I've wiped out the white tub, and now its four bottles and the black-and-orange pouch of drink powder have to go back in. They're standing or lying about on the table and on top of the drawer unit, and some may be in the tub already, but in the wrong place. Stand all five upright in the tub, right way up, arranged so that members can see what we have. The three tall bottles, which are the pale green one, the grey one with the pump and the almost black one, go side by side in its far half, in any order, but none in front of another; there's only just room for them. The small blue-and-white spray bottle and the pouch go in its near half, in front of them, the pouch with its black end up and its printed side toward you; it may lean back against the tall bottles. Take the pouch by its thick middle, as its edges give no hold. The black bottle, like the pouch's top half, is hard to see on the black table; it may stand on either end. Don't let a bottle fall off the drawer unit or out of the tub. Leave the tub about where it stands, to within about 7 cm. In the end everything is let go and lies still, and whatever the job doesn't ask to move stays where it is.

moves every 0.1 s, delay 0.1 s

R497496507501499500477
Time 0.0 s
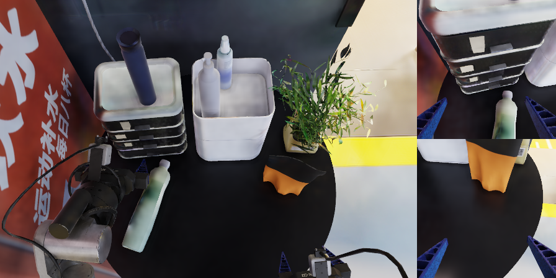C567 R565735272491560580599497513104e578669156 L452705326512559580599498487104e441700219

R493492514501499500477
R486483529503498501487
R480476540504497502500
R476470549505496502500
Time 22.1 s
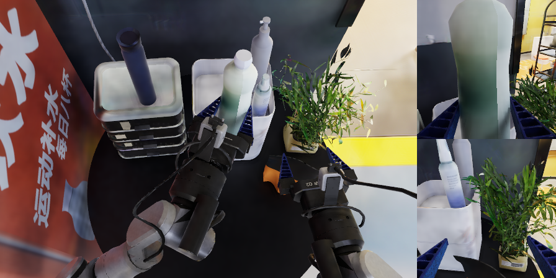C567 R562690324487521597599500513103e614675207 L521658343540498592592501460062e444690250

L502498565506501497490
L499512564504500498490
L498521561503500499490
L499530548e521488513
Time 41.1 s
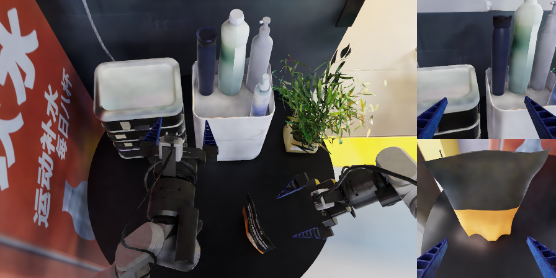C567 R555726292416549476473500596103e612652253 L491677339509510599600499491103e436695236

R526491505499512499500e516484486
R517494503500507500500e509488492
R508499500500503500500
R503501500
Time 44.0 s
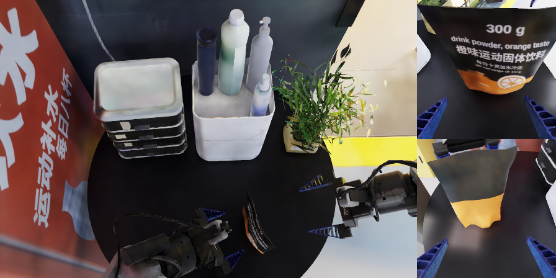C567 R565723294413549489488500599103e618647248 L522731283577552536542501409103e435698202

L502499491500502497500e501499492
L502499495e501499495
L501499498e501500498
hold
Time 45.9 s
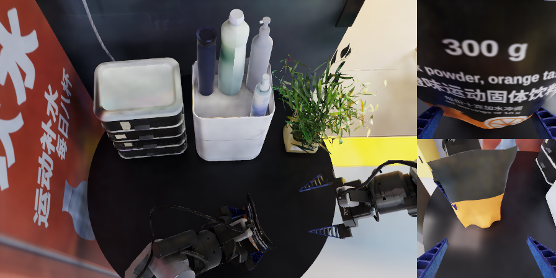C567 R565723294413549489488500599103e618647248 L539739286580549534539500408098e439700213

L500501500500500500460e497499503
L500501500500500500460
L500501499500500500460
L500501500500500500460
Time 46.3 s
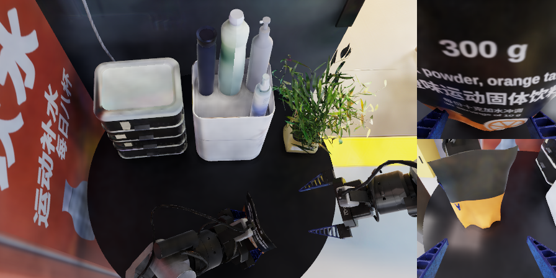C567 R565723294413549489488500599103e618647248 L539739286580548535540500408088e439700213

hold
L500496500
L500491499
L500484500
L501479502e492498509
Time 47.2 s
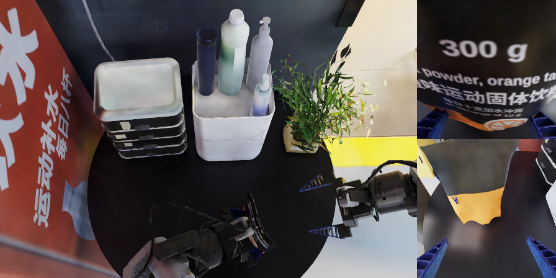C567 R565723294413549489488500599103e618647248 L539734286580549534540500408088e437699215

L502497501
L502497501
L501498500
hold
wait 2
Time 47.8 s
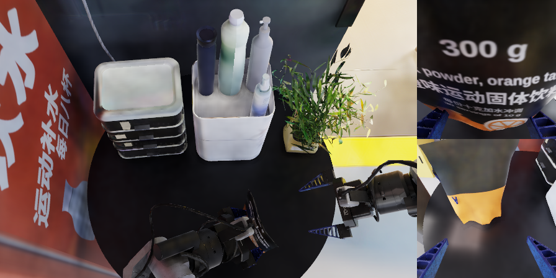C567 R565723294413549489488500599103e618647248 L539734286580548535540500408088e437699216

hold
L497493505
L495485509500499501490
L489471520500498502490
L487460525e491494531
L483450532501498502490e489491541
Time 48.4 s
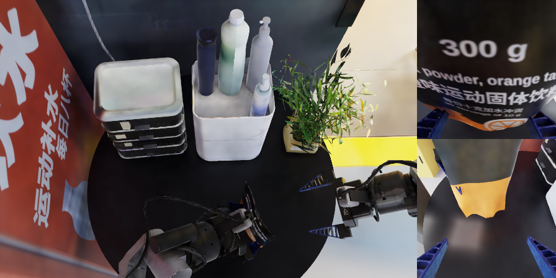C567 R565723294413549489488500599103e618647248 L536726290579550535541498409088e436698220

L481448534501498503490
L482444535501498502490
L480446536500497502490
L480445537501496502490
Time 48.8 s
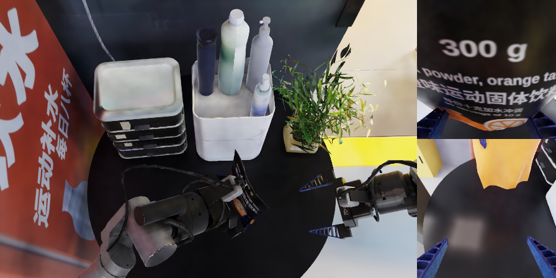C567 R565723294413549489488500599103e618647248 L528705303576554536543498410088e433693238

L480446537501495502490
L480448538500488502490
L478450541500481502490
L481456537501475501490
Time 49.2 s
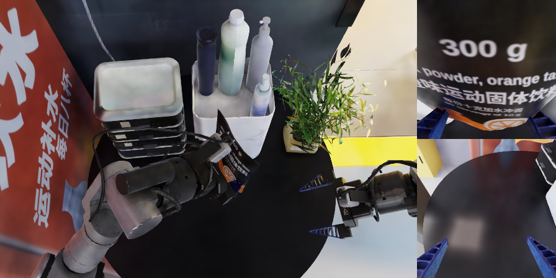C567 R565723294413549489488500599103e618647248 L520685318569557545556499417088e435684254

L483462534502471500490
L489470534502470500490
L492474538502470500490e522471528
L501484547503472500490e524468527
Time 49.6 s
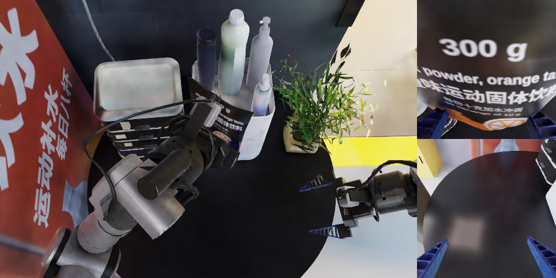C567 R565723294413549489488500599103e618647248 L512670334543556571586499449088e444676265

L505489558505472500490
L511507555504477500490
L512520551504480500490
L505536529502488501490e510495502
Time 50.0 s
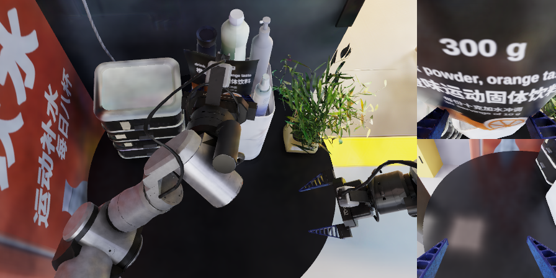C567 R565723294413549489488500599103e618647248 L515668356514549586599499484087e456667272

L501543509500497501490e491504498
L495536503
L497528501
L497518501
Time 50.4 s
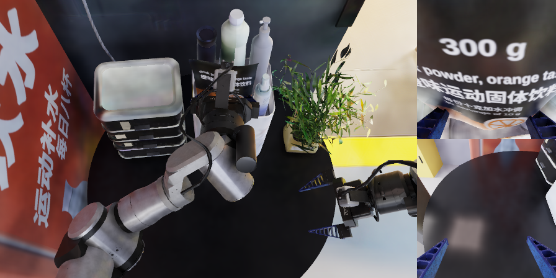C567 R565723294413549489488500599103e618647248 L516683361509549587600499490087e457668272

L498515500e493498502
L499510501e493494504
L497506502
L498503501
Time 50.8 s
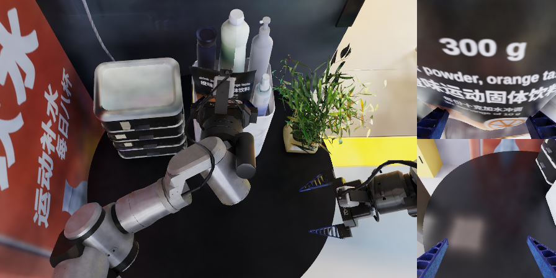C567 R565723294413549489488500599103e618647248 L516688361509549587600499490087e455668272

L498503500
L498503500
L498503500
L498502500
L498502500
L498502500
L498502500
L498502500
L498502500
L498502500
L498502500500499501514
L498502500500499501514
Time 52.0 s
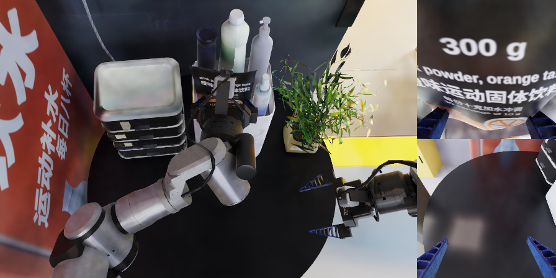C567 R565723294413549489488500599103e618647248 L516688361509548587600500490088e455668272

L499502500499500500511
L502497501
L501496501
L502497500
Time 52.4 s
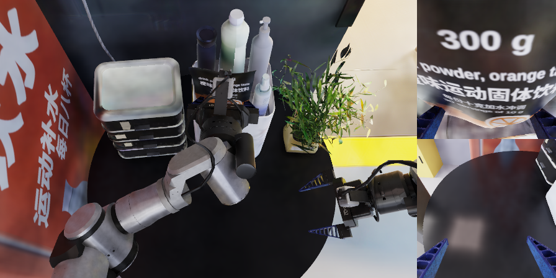C567 R565723294413549489488500599103e618647248 L515689361508549587600500491099e455668272

L501498500
L501498496
L500498491
L498499481
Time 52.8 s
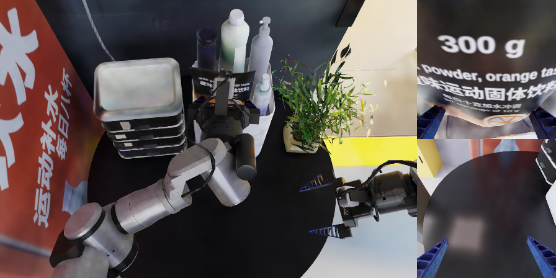C567 R565723294413549489488500599103e618647248 L516688360508549587600500491099e454668271

L496499473
L497497463501500500500e486506496
L496495456502500500500e486507495
L495492456510501499500
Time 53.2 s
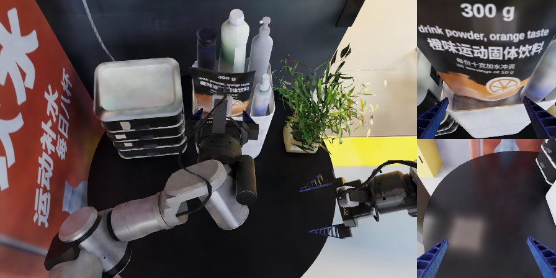C567 R565723294413549489488500599103e618647248 L514687347507548587600500492099e450671269

L492490459518501498500
L494497468514501499500
L498500478508502499500
L498499490503501500500
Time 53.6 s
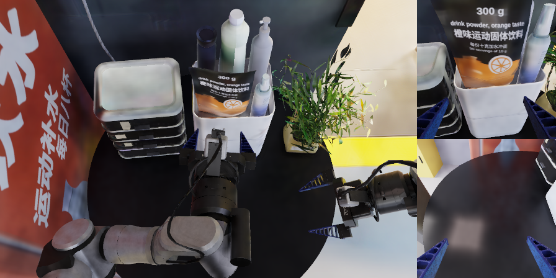C567 R565723294413549489488500599103e618647248 L512683333508529595600500491099e445677265

L499502496e501507494
Le502506495
hold
hold
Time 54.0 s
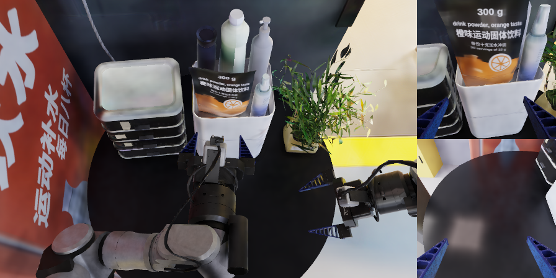C567 R565723294413549489488500599103e618647248 L511683332509528596600500491099e444679263

hold
hold
hold
hold
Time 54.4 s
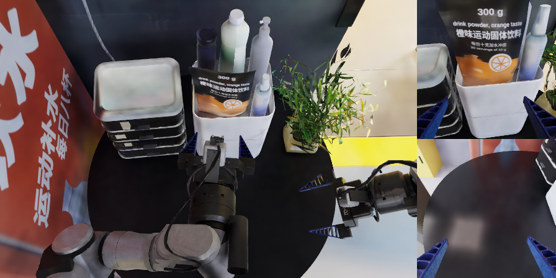C567 R565723294413549489488500599103e618647248 L511683332509528596600500491099e444679263

hold
hold
hold
hold
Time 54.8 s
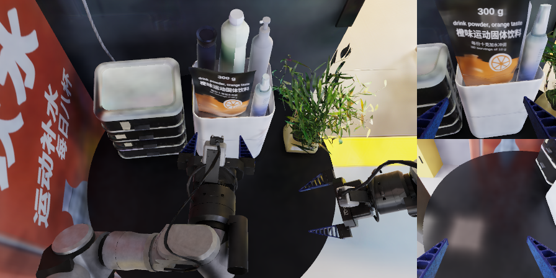C567 R565723294413549489488500599103e618647248 L511683332509528596600500491099e444679263

hold
hold
hold
hold
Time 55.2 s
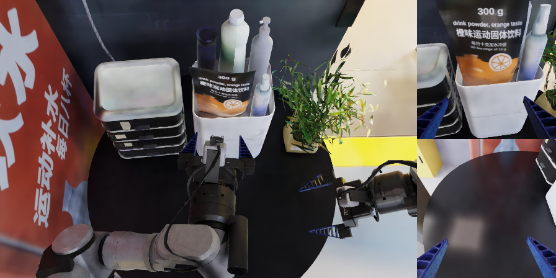C567 R565723294413549489488500599103e618647248 L511683332509528596600500491099e444679263

done
